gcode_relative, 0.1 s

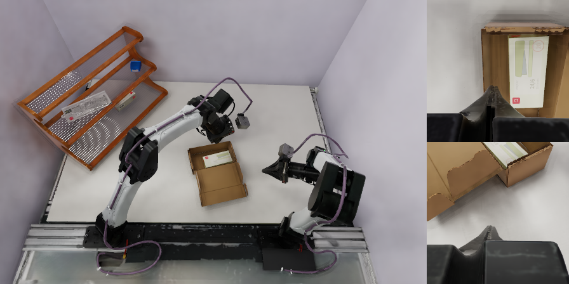R 233 -236 86, 30 91 -29, 95 -31 0, 0. L 353 -58 98, 12 -43 -89, -97 -24 -2, 0. Camera -184 1 969, 52 -4 -85, 0 -100 5

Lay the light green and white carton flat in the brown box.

T2 G91 G1 X0.0 Y1.9 Z-2.6 A0.3 B0.0 C0.0 S0.0
